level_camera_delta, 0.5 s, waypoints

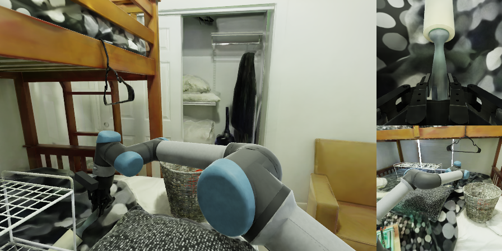R -340 456 664, -24 97 1, -84 -21 51, 25. Camera 592, 0 20 98, 100 1 0

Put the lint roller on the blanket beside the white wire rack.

R509516505506492491475
